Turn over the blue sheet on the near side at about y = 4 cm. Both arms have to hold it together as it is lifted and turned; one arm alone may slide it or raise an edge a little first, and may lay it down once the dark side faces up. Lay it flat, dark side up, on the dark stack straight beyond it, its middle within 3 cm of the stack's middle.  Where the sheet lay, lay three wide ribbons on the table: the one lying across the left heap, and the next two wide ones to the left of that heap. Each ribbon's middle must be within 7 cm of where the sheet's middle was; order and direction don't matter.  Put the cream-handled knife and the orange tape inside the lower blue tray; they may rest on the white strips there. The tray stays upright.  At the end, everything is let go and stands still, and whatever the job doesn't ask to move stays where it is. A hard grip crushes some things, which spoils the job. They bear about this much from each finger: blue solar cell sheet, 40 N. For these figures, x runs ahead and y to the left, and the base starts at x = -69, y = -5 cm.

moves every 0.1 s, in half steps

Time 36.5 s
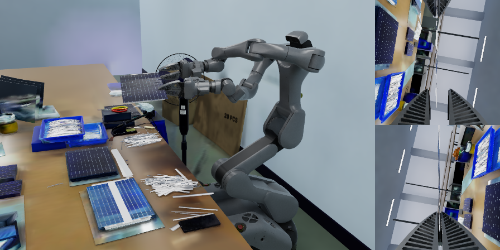C520 R464614684401502489500598519003e597634755 L464605729409506459502402481034e590560714 E500530

R472524494496498494500e475490504 L511498476511504498500e508458460
R483552506493496489500e476520525 L511492451524508498500e511438412
R484542522495498492500 L504476448518506502500
R488546517495498492500 L505486444521506501500
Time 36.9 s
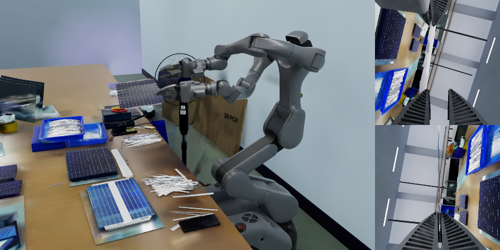C520 R460622684401508486505599515003e594635758 L466604723407512466500405468034e592553701 E500530

R490568511494494487500 L510490442526508499500
R490558511496496488500e489522526 L507490445520504499500e527464427
R490558516495496490500e487522529 L507490445522504499500e532466429
R486560520493496491500 L510488442527508501500
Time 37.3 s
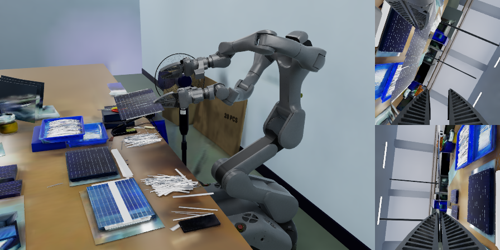C520 R458633685403515482513598512003e593639763 L468602714405517474497413451034e597548683 E500530

R491550518496498492500 L509490446521504501500
R496556522497498490500 L515500442522502499500
R497566526495496492500 L520504439525502501500
R496554524498498495500 L515506446519500501500
